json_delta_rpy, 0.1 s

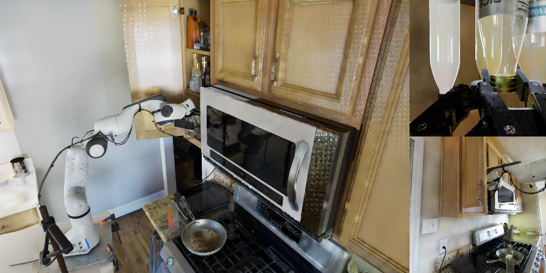R 786 177 682, 72 62 -31, -65 76 0, 34. Camera 268 -1373 1243, 31 86 -41, 94 -35 -1

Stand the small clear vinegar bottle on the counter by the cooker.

{"arm": {"position": {"x": -0.2, "y": -0.2, "z": -0.5}, "grip": 0.00}}
